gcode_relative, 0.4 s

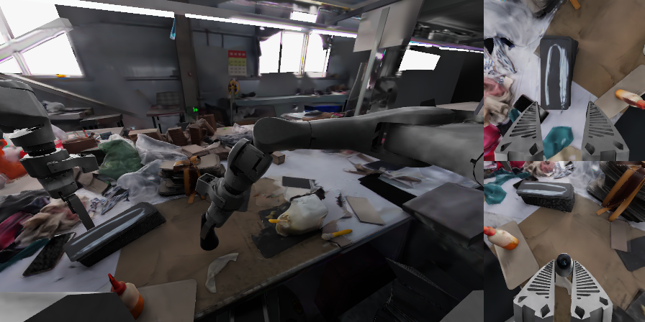R 162 134 125, 21 39 -90, 88 -48 -1, 42. L 173 551 173, 0 -1 -100, -55 -84 1, 119. Base. Camera -239 23 587, 90 -1 -45, -1 -100 0

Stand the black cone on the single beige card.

T1 G91 G1 X-88.9 Y60.4 Z-0.6 A-0.2 B-0.2 C13.6 S14.1
T2 G91 G1 X0.0 Y0.0 Z0.0 A0.0 B0.0 C0.0 S119.6
